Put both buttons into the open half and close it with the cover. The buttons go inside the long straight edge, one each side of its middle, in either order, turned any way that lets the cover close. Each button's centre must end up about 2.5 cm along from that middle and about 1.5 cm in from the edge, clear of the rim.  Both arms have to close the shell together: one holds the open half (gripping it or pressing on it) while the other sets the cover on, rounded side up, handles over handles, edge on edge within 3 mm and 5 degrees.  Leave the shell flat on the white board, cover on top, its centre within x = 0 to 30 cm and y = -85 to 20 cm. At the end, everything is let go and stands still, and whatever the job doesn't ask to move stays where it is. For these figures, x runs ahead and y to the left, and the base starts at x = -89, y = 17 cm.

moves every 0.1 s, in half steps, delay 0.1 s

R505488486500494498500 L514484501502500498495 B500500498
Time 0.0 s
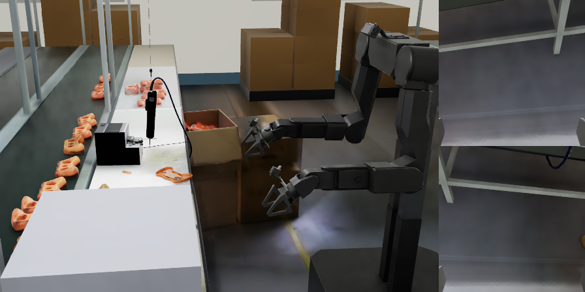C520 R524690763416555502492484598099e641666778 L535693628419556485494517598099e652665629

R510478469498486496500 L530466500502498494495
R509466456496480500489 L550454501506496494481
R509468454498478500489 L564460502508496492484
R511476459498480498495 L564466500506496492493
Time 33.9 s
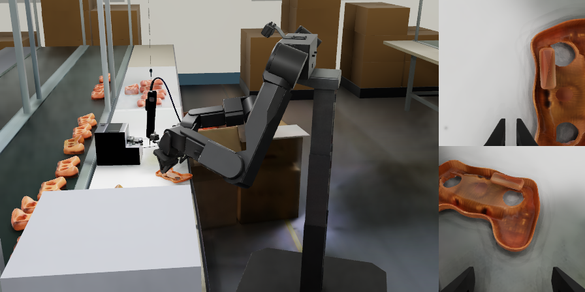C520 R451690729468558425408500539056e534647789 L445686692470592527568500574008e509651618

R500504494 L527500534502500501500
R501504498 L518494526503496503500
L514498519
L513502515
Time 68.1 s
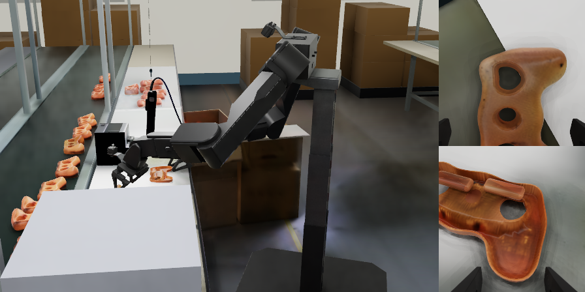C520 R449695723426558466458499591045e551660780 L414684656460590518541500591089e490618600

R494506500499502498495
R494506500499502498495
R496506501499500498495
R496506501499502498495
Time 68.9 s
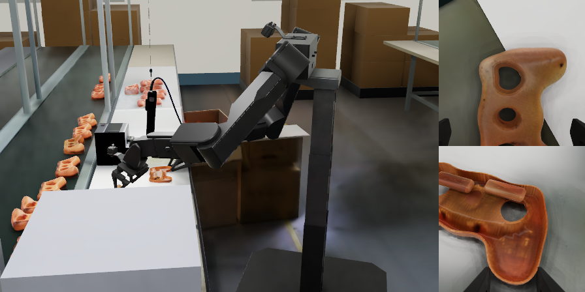C520 R448695723426558466458500591033e550659779 L414684656460590518541500591089e490618600

R499506504499502498495
R504504499499504498508
R507504496499506498500
R508500491500510500500
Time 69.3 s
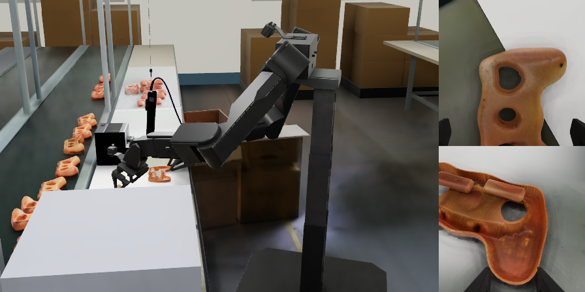C520 R447695723425558467460500592033e550660779 L414684656460590518541500591089e490618600

R514500485500512500500
R521500473496514499500
R524500470496514499500
R527500463496516499500
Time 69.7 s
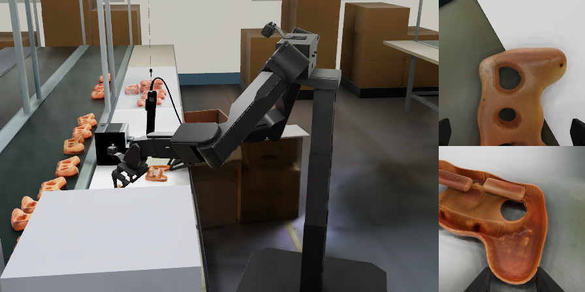C520 R447695724421558479473497596033e551662774 L414684656460590518541500591089e490618600

R529500456494516500500
R525502457493508498500
R524502460493506498500
R521502467496510499500
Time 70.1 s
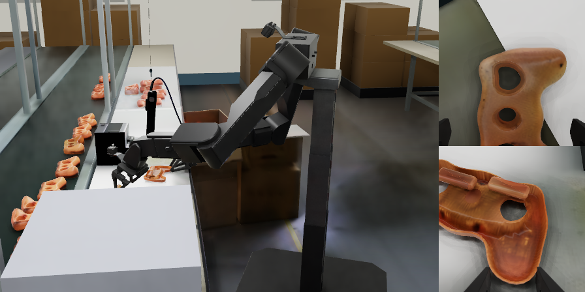C520 R449695722419558487482498598033e554664768 L414684656460590518541500591089e490618600

R521502467496508499500
R519502467495506497500
R518502468496508499500
R518502470496508499495
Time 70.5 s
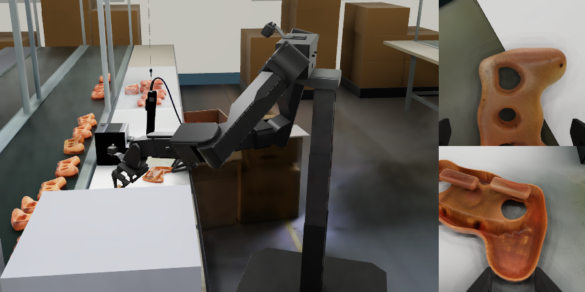C520 R450695719419558493490498600031e555665763 L414684656460590518541500591089e490618600

R516504470496506499495e499502484
R512504478498502499495e497500497
R508502483499496498495
R505502488499496498495
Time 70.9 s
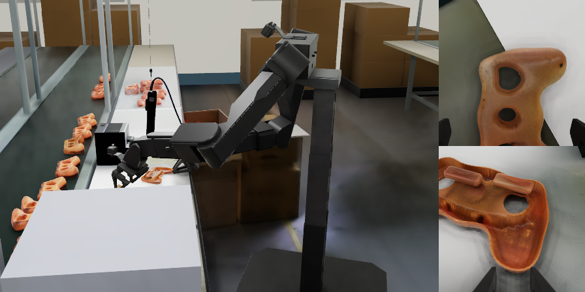C520 R452695716418557496495499600022e555666760 L414684656460590518541500591089e490618600

R505502490498498499495
R506502492498498499495
R505502494498498501495
R503502497500498500495
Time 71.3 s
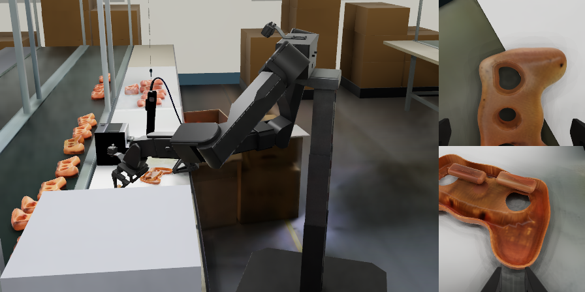C520 R452695716418558496494500600016e555666760 L414684656460590518541500591089e490618600

R503500497
hold
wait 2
R508496498 L505496515500500500495
R512492499500502500500 L508490529500500500495
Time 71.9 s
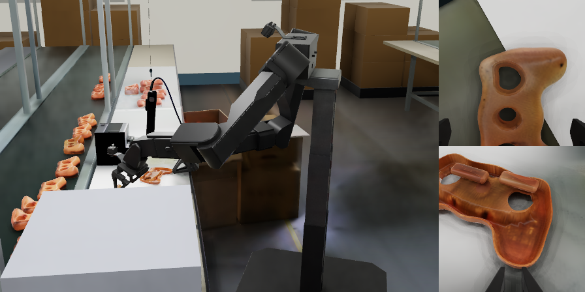C520 R452695715418558495494500600012e555666759 L414684656460590517540501591088e490618600

R520488498500502500506 L518484561502500499495
R529484498498502501506 L523480585502502501495
R522486496 L517486572502506501495
R521482500499502504536e512502513 L520490567501504502495
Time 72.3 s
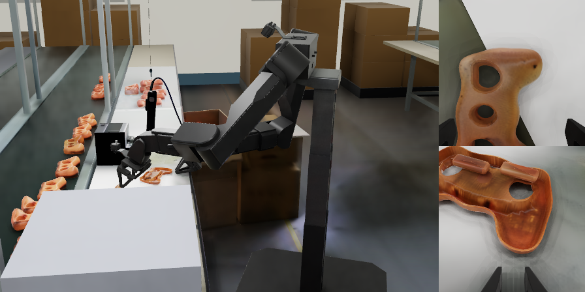C520 R456695714420560496495501600017e557666759 L418683666461590517539499592080e489621603

R524476505499506504536e512502513 L517488564499498502495
R527472500499502504522 L519484580502504501495
R524472497497504505508 L521484592502506501495
R524472497498504507505 L517482585501500502495
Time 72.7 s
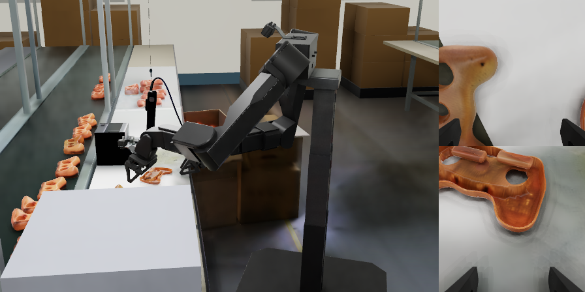C520 R460694715420561500500500600053e559667760 L422683676461591514536501593072e486625610

R522474498498504507500 L516482577501500502495e487524548
R512476499 L520486582503504503495e490526551
R504482499e497498511 L521492577504500501495
R499482502e492498515 L517492566501500502495
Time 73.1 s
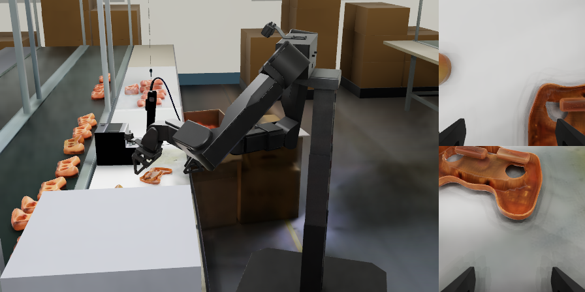C520 R464693715420560502502500600055e562667760 L425681689461591513533501594065e484629619

R496482501 L512496547501502502495
R489474505500500506500 L507494540501502502495
R488474503500500506500 L501492533501500502495
R491480505 L503494539501502502495
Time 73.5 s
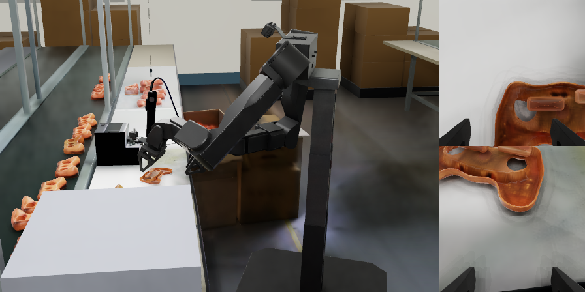C520 R465693714420560501501500600055e562667760 L428682695461591512533501594059e483631624

R495490504 L501496533499502502495
R499496502 L498496521499500502495
L496500514499500502495
Re491498511 L495504512499500502495
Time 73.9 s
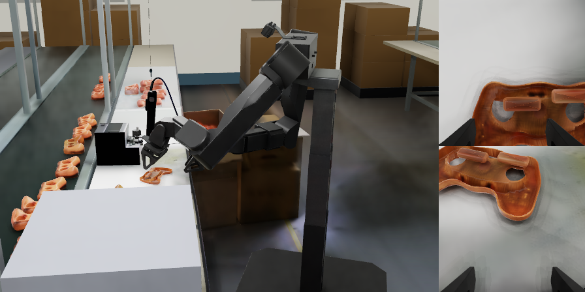C520 R464691715419559501501501600055e561667761 L430683700462591513533501594051e482632628

Re491496513 L495508512499500502495
L498510513
R503504497 L498508509
R504504499 L499504504
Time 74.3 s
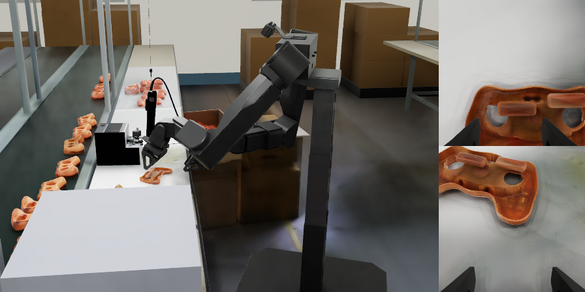C520 R463690715419558502501499600055e560666762 L430684702461591513533501594046e482633629

R504504499
L497500503
L497500503
hold
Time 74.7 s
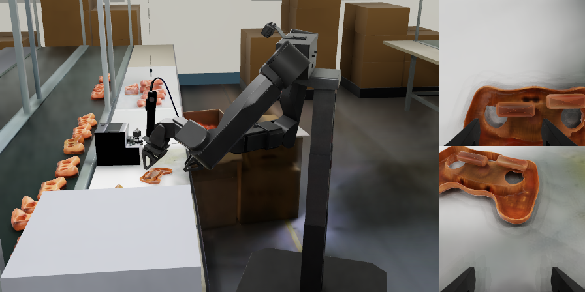C520 R464690715419559501501500600055e560666762 L429684702461591512533501594046e482633630

hold
hold
hold
hold
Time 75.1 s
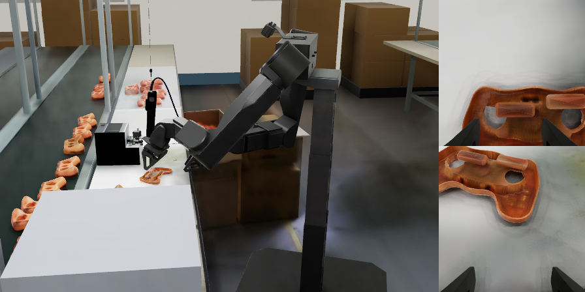C520 R464691715419559501501500600055e560666762 L430685702461591512533502594046e482633631

hold
L497510505
L494518508502500499500
L496528507
L495530504501496498500
L501536498503496495500
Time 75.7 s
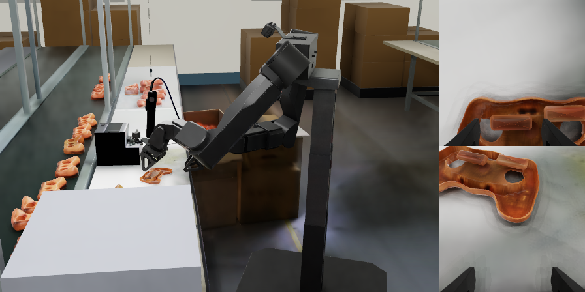C520 R464691715419559501501500600055e560666762 L427687704458590512533503594046e483634632

L510538497503498495500
L512530490
L512522492
L512514497
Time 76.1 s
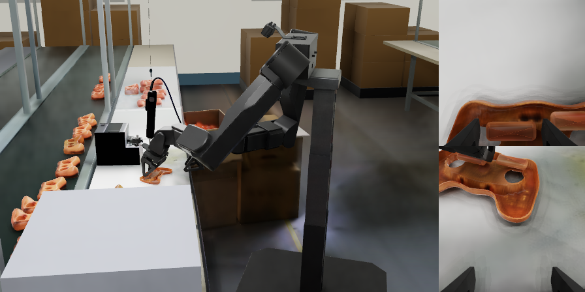C520 R464691715419559501501500600055e560666762 L428692703459590512533502594046e484636633

L510512497
L508510498501498496495
L506506498501498496495
L504504499501498498490
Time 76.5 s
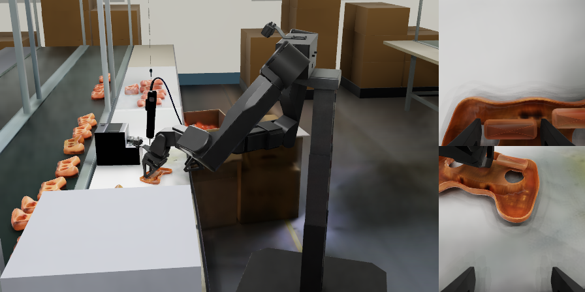C520 R464691715419559501501500600055e560666762 L429694703459591512533502594041e484637633

L504502499501498498490
L504504499501500498493
L504504499502500499495
L501504498502498499495
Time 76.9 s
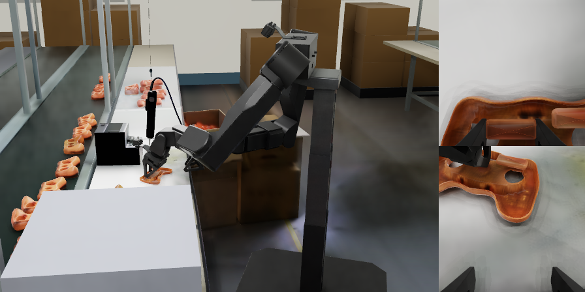C520 R464691715419559501501500600055e560666762 L429694703460591512533502594035e484637633

L503504497501500498495
L502500499499500498505
L498494499
L490480503
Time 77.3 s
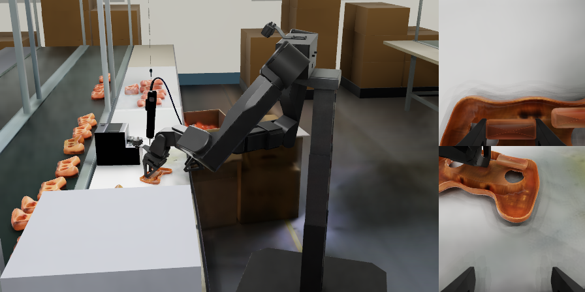C520 R464691715419559501501500600055e560666762 L429694703460591513532501595035e484637633

L481464506
L480454504
L478444502502502506500
L476456503502502508500
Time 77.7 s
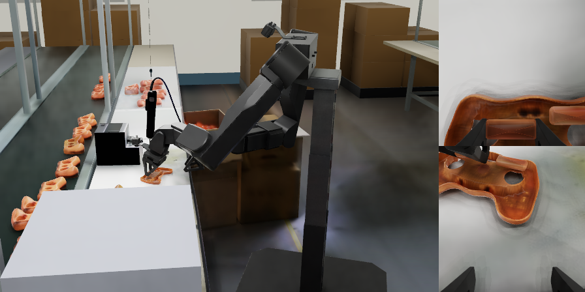C520 R464691715419559501501500600055e560666762 L429690704464592513532500595035e483636633

L471474492502502506500
L475486485
L479492485
L480496489500496506500
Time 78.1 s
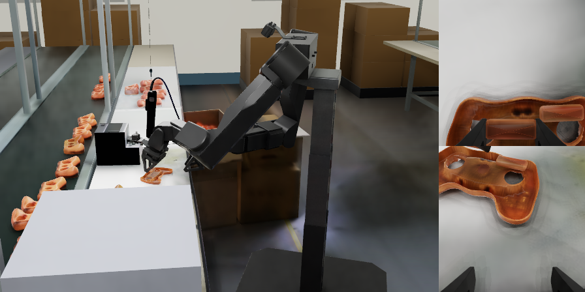C520 R464691715419559501501500600055e560666762 L429689704463592514534499594035e483635633

L486502494
L492506494
L494508493
L496506493
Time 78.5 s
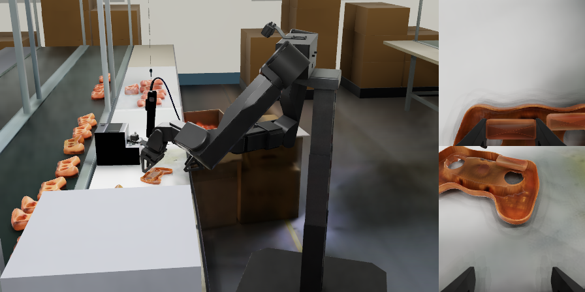C520 R464691715419559501501500600055e560666762 L427689703461591514533500594035e483635632

L494504493
L492498494
L492498494
L492496494
L493496496
L493498498
L495498497
L495498497
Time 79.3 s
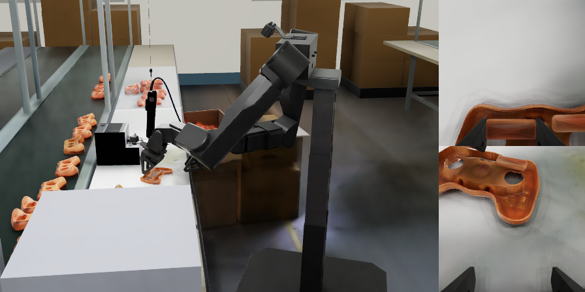C520 R464691715419559501501500600055e560666762 L427690703461591513532500595035e483635632

L498496501
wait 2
L506504498499502498500
L509510495
L507510496
L507514496
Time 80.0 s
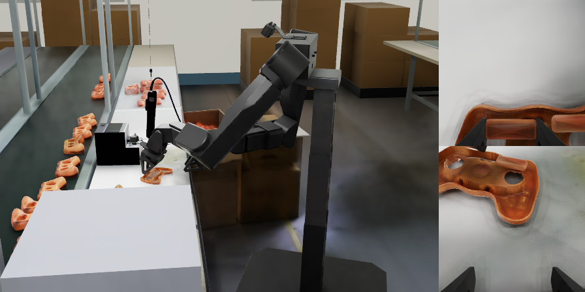C520 R464691715419559501501500600055e560666762 L427690703461591514533500594035e483635632

L507514496498500499514
L507510496498500499512
L507510496499502498508
L508510498
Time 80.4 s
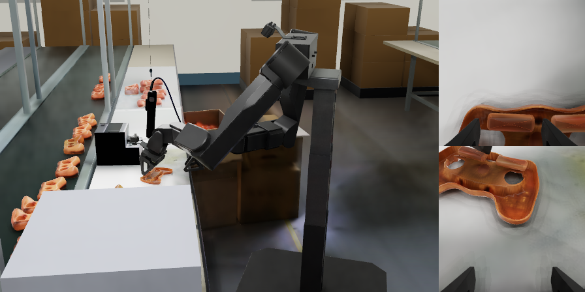C520 R464691715419559501501500600055e560666762 L427690703461591514533500594046e483635632

L507510494
L505508494
L499492496
L496480499
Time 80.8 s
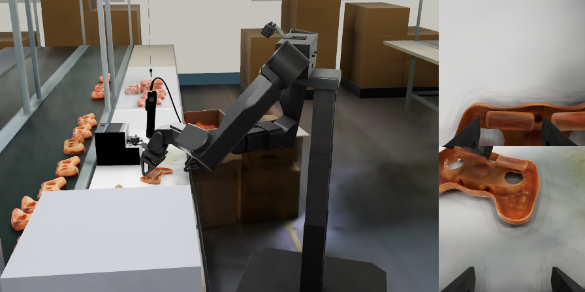C520 R464691715419559501501500600055e560666762 L428691703461591514534500594046e483635632

L494462502
L495446510
L495428533502502506500
L499420554502502508500
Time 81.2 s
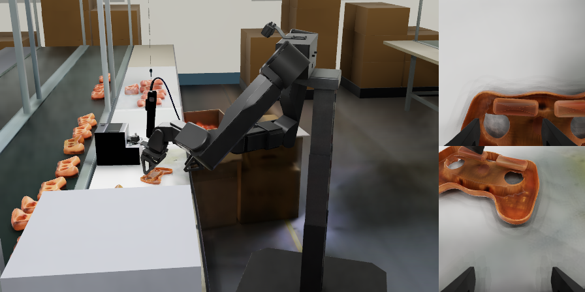C520 R464691715419559501501500600055e560666762 L429687701464593512532500595046e483634631

L505448567504506507500
L510476570504508505500
L514496554501506502500
L505496538
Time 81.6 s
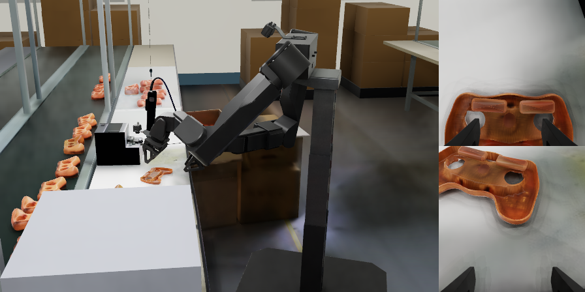C520 R464691715419559501501500600055e560666762 L430681709462592513532500595046e480632636

L497494526
L494498523
L494500521
L494504516
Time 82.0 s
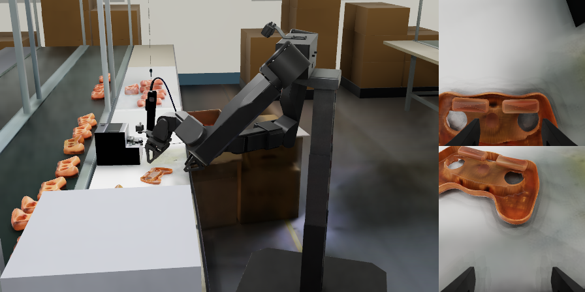C520 R464691715419559501501500600055e560666762 L431682713463592512532501595046e480633639

L498506513
L501510516
L501504516
L503502512
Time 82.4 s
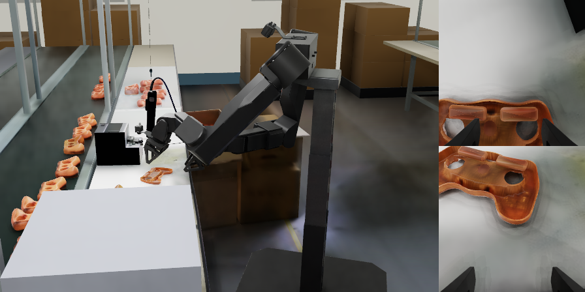C520 R464691715419559501501500600055e560666762 L430683714461591512532501595046e480633641

L503500510
L503500510
L503500510
L503500510
L502500508
L500500506
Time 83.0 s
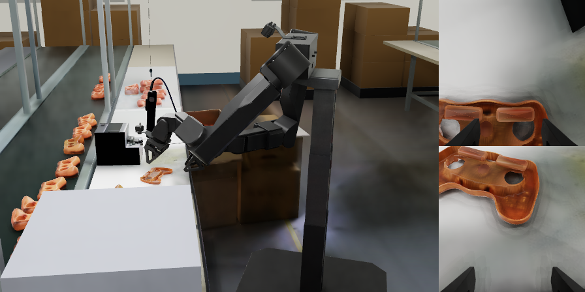C520 R464691715419559501501500600055e560666762 L431683715461591513533501595046e480634641

hold
hold
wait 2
L498512501
L497524503
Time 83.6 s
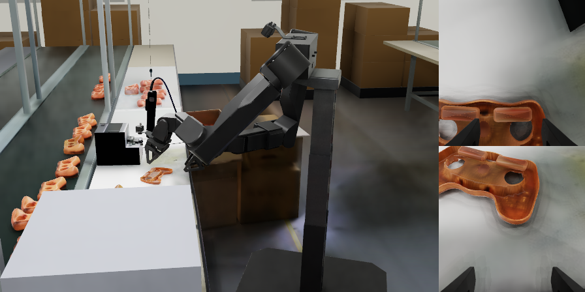C520 R464691715419559501501500600055e560666762 L430683715461591513533501594046e480634642

L501534502501498498500
L504544499
L509544495
L506536492
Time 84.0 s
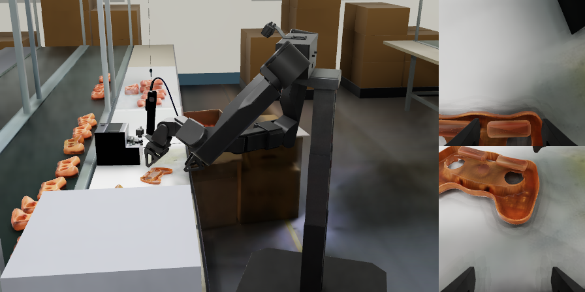C520 R464691715419559501501500600055e560666762 L430690716460591513534502594046e481636644

L507524494
Re492498509 L511520495
Re490498509 L512516497
R496496499 L510514497
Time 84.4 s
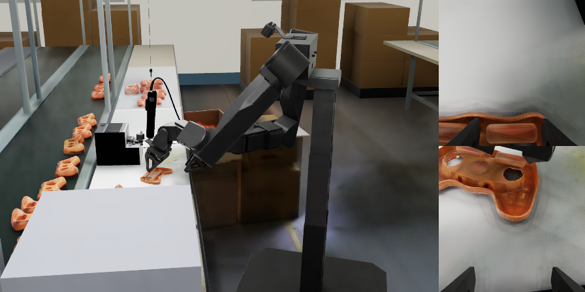C520 R464691715420559501502500600055e560666763 L430693715460591512534502594046e482637644

R492494500 L506510498503498497495
R496496499 L506508498503498497495
L505508496503498497490
L506506498501498498490
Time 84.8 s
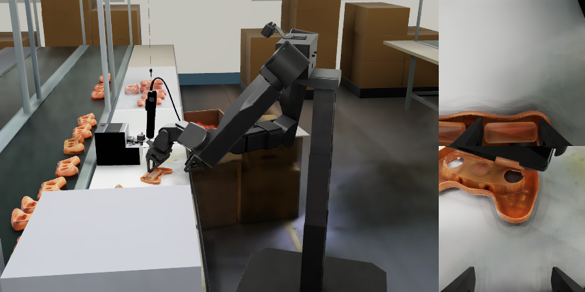C520 R464691715419559501501500600055e559666763 L431693716459590513534502594040e483638644

L507506496501498496492
L506506498501498498495
L506506498501498498495
L506506498501500498495
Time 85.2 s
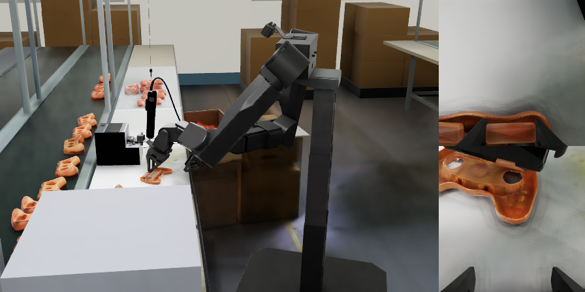C520 R464691715419559501501500600055e559666763 L431693716459590513533501594035e483638643

L502500499501500498505
L499498498
L498492499
L496486499
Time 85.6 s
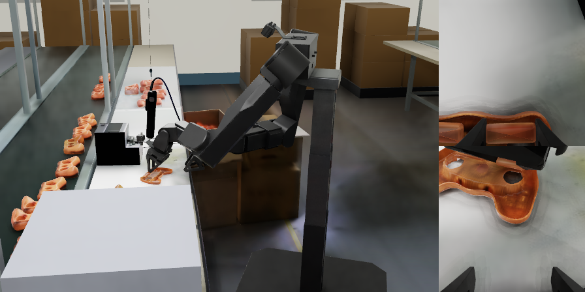C520 R464691715419559501501500600055e559666763 L431693716461591514533500594035e483638643

L493480496
L488474493
L489478497
L485486492
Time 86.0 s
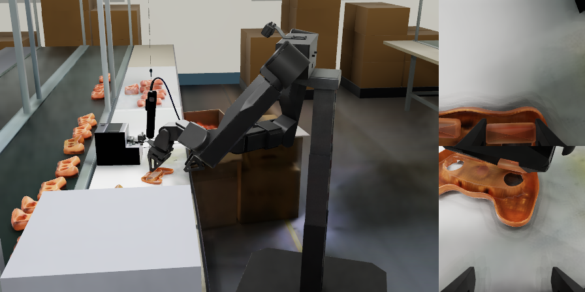C520 R464691715419559501501500600055e558666763 L432692716463592514534499594035e483638643

L488494493
Re493498510 L490500495
Re493498510 L492502494
L496504493
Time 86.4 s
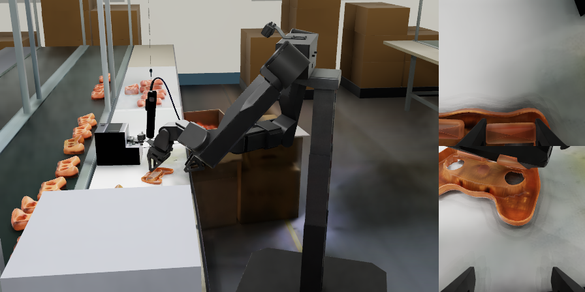C520 R464691714419559501502501600055e558666764 L432692716462591514534499594035e483638643

R500504508 L500506492
R502506508 L498506492
R502504506 L496502493499500502514
R501502504 L496502493498500501512
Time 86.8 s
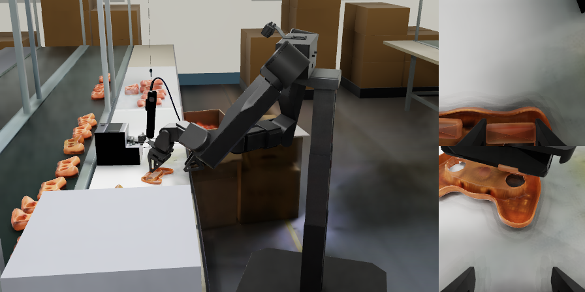C520 R464691715419559501501500600055e557666764 L432693716461591515534499594037e484638643

L496502493498500501508
L496500493
L495500491
L496500493
L492488494
L488474495
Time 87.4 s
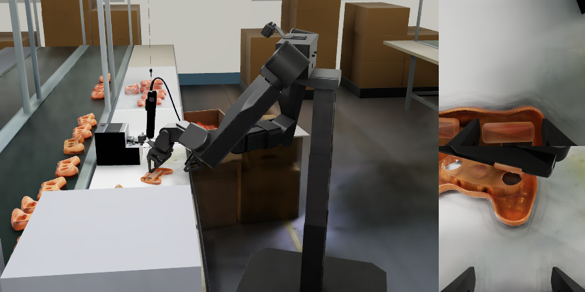C520 R464691715419559501501500600055e557666764 L432693715461591515534499594046e483638642

L487458498
L485448500
L478436483502504508500
L473434464502506508500
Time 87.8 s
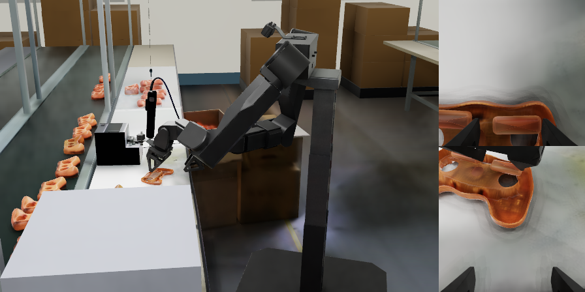C520 R464691715419559501502500600055e557666764 L432689712464592513533499594046e482636639

L475454466502502508500e499486461
L475464464502502508519e505492461
L477468459506504505519
L484476446505506503510
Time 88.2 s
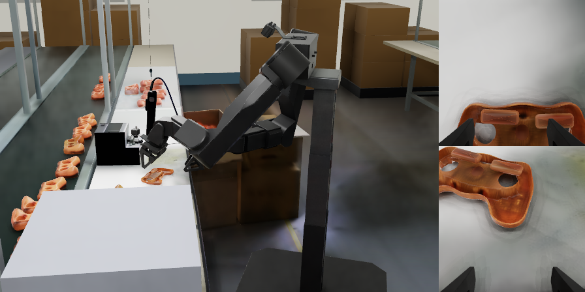C520 R464691715419559501501500600055e557666765 L428682704461591515536500593063e482633629

L477484423501502502517
Re492498509 L477484428501502502517
Re492498509 L479484442503502503510
L480488439503502503512
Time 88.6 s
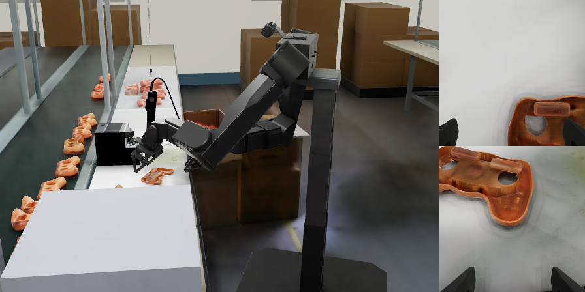C520 R464691715419559501502500600055e557665765 L423681688461591515538501593079e485629618

L481492437502504501511
L480494433502502501506
R494500500 L475496430501500504500e521490458
R487498500 L475502430501500502500e522492462
